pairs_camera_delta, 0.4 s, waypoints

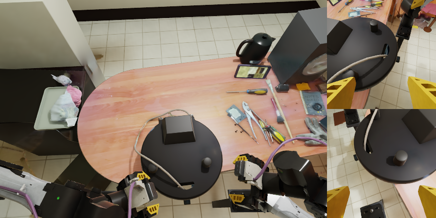R 223 218 603, -69 14 71, 27 -86 44, 92. L -38 246 571, 76 1 65, 37 82 -44, 69. Camera 830, -2 -46 -89

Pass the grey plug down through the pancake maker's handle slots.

R: position x=+0 y=+0 z=+0 grip=+1 | L: position x=-18 y=-10 z=-11 rotation rx=+0.5 ry=-0.6 rz=-1.7 grip=+1
